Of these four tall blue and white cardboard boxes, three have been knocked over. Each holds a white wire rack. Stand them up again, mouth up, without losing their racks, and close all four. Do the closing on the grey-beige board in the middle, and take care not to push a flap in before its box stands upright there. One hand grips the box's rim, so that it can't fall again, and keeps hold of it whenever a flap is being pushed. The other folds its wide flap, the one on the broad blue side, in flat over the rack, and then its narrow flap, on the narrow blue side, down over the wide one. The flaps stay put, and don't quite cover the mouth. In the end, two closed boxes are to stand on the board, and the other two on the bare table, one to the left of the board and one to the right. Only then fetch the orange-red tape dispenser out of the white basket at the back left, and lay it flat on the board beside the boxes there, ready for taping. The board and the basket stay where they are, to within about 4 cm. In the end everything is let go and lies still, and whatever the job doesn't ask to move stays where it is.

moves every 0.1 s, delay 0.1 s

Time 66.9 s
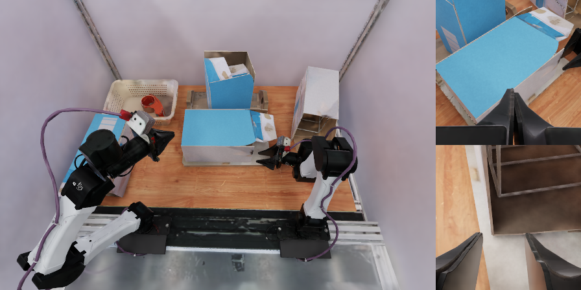C560 R538722365403504523523498597036 L465639342568513572573501431000

R500502499
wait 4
R486502498498496500500
R475503496497492500500
R475503497497491500500
R477500501498493499500
R483499504498495499500
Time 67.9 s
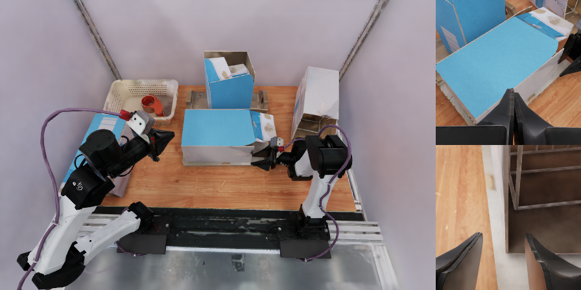C560 R531723363401504513513499599036 L465639342568513572573501432000

R482500504498495499500
R484499504500495499500
R488500504500497500500
R491501504500498500500
R492501503501498500500
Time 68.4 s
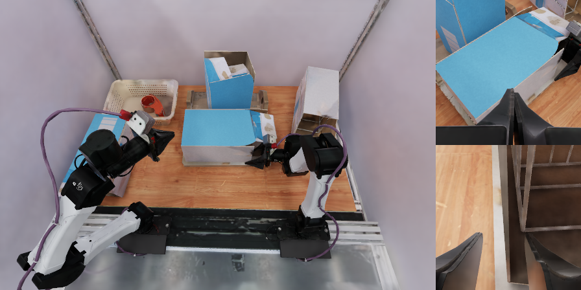C560 R524723363400505505505502600036 L465639342568513572573501432000

R491498505
R490495506503498500500
R491496506
R495497506
R498498505
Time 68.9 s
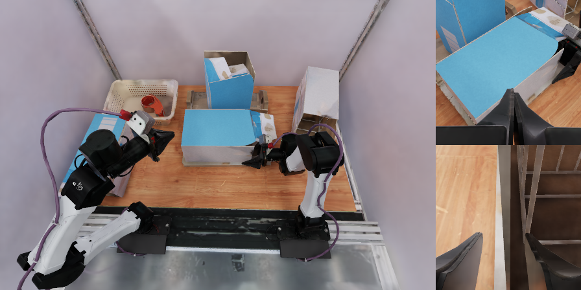C560 R521722362400504501501500600036 L465639342568513572573501432000

R500499505
R500499505
R500499505
R500499505
R500499504500501500464
R500499503500501500464
R500500502500500500477
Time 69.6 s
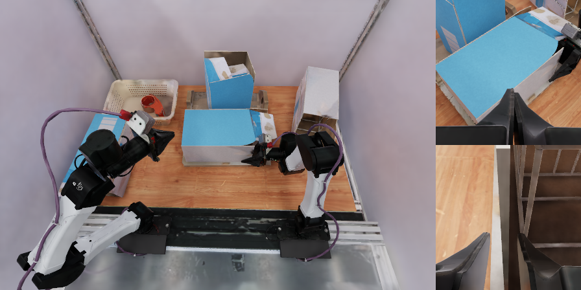C560 R520722364400504502502499600014 L465639342568513572573501432000

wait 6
R501501498
R501501498
R501501498
R500501498
R500501498
R501501498
R501500498
R500500498
R500500498
